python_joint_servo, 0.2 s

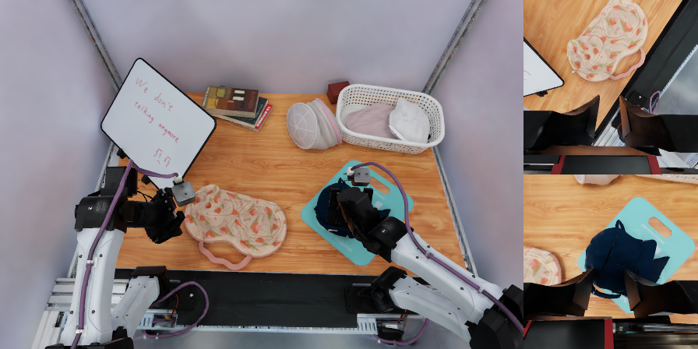R joints 39 50 29 -24 27 28, 232 -201 100, 78 5 -62, 2 -100 -6, 62. L joints 2 46 58 -80 34 55, 136 240 190, 32 -55 -77, -86 -51 1, 37. Camera -172 12 955, 51 2 -86, 2 -100 -1
right.servo_j([0.676, 0.868, 0.504, -0.411, 0.463, 0.488])
right.gripper.move(0.062)
left.servo_j([0.041, 0.808, 1.006, -1.394, 0.593, 0.965])
left.gripper.move(0.037)

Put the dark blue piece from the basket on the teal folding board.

right.servo_j([0.673, 0.874, 0.505, -0.439, 0.483, 0.478])
right.gripper.move(0.072)
left.gripper.move(0.038)
